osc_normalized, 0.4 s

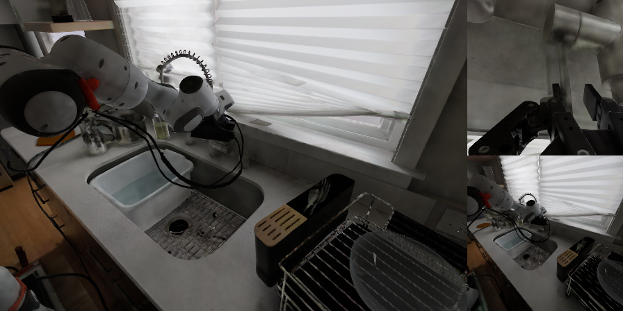R 804 58 133, 64 23 -74, -35 94 -1, 26. Camera 156 -567 560, 63 57 -52, 66 -75 -2

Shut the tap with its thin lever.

[-0.020, -0.080, 0.025, 0.000, 0.000, 0.000, 0.39]
